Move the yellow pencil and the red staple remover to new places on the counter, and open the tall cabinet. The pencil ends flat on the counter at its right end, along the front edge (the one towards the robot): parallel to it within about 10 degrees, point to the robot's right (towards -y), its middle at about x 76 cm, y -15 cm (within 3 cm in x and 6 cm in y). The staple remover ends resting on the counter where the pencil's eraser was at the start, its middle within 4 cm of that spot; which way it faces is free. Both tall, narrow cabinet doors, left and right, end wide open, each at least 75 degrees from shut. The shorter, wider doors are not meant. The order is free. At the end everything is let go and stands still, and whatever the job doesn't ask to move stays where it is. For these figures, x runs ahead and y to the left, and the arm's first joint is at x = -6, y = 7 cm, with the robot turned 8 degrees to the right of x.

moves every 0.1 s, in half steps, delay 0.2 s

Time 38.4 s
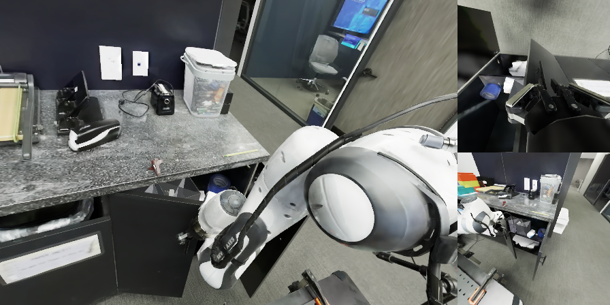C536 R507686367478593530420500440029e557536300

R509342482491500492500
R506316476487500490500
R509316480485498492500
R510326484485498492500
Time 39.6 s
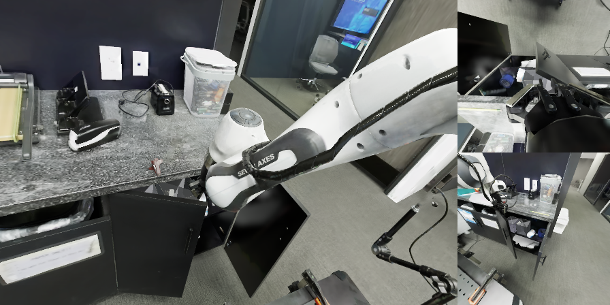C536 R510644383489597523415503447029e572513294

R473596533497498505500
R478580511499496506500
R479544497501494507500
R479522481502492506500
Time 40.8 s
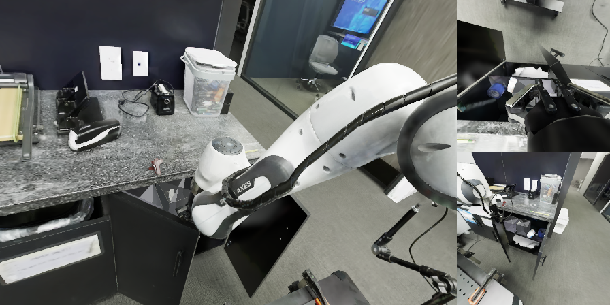C536 R504661358491599513423501437029e565516293

R433482363493472498500
R429484380493472498500
R432484406495476497500
R437486425496480495500
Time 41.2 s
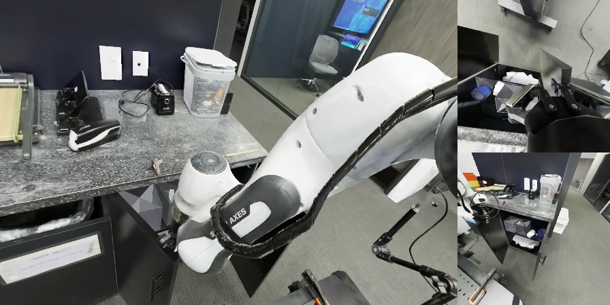C536 R495660336492599508433500426029e562512286

R447486445497484497500
R452488461499488498500
R465488482497494500500
R475488498
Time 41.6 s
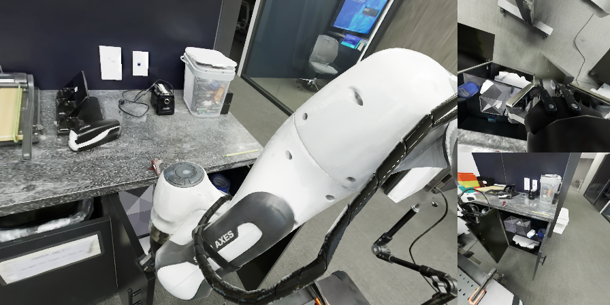C536 R489660326494600506439501421029e559511283

R481488508
R482488512
R482488512
R483490511
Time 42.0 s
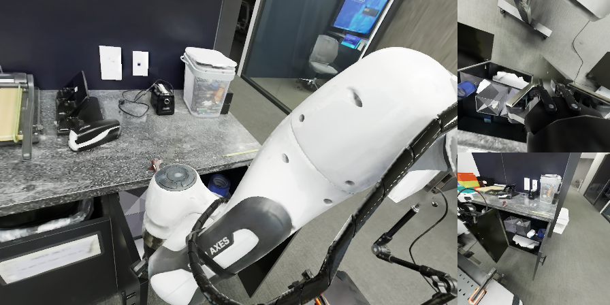C536 R488660325494600505440501420029e559511282

R488492507
R491498502
R496502498
R499504498
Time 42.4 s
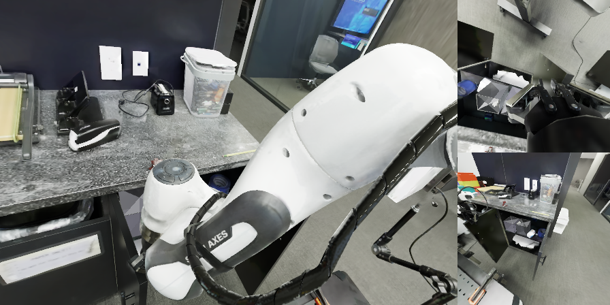C536 R486658327494600505439500421029e559511283

R500504497
R500504497
R500504497
R502504499
R502504499
R502504499
hold
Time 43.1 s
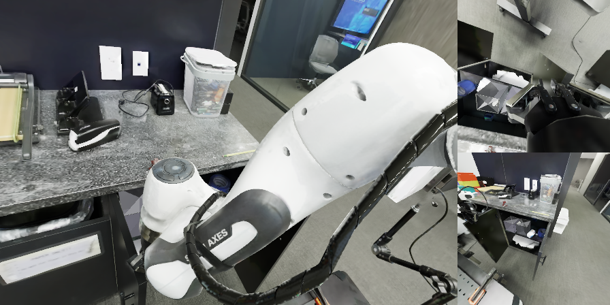C536 R486658326493600505439500420029e559511283

hold
hold
hold
hold
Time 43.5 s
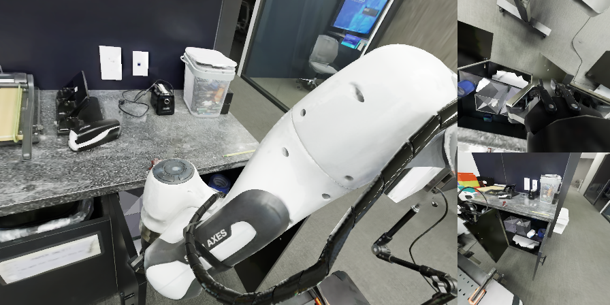C536 R486659326494600505440500420029e559511283

R517470512501500502540
R538440521501500502540
R558404530503500500540
R580376530502500499540
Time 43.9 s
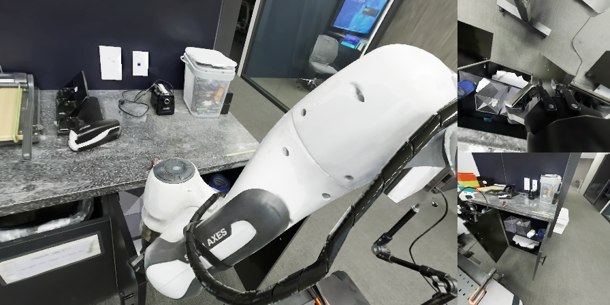C536 R486658328493600504440499420040e561509283

R582378520500500497540
R576390510500498497532
R556426495500498497524
R538458487500498497515
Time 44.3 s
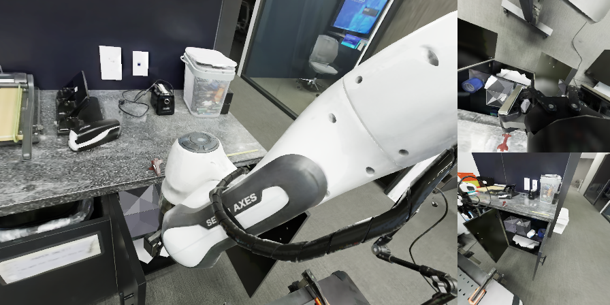C536 R495643335492600505439499420075e569502280

R524482482500500497506
R516492484
R513494487
R511492491
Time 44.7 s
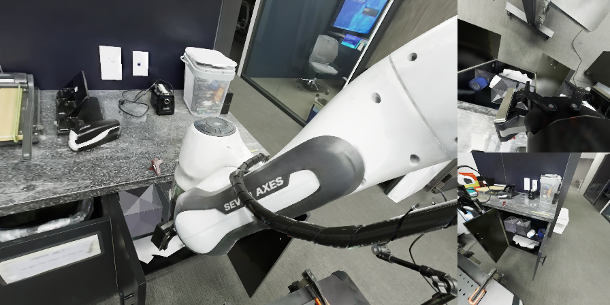C536 R498638334492600505440499420090e573498277

R509490492
R506490495
R505492496
R503496497
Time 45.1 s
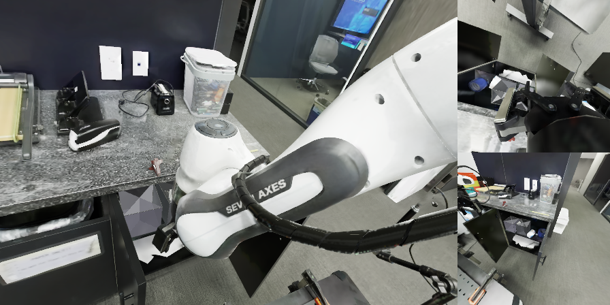C536 R499638333493600505440500420090e574497276

hold
hold
R497502500
R496502501
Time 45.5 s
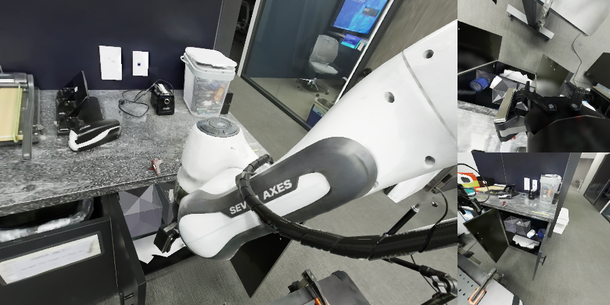C536 R500637333493600505440500420090e574497275

R496502501
R496502501
R496502501
R497502503
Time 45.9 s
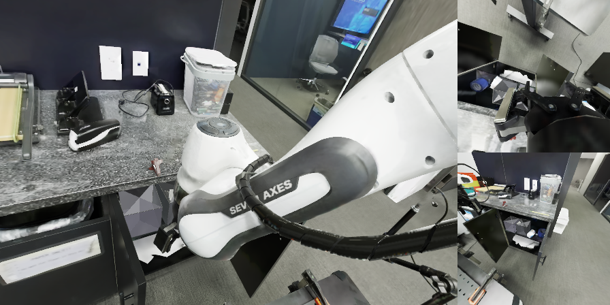C536 R500637333493600505440500420090e574497275

R497502503
R497502503
R497502503
R497502503
R497502503
R498502504
R498502504
R498502504
R500502503
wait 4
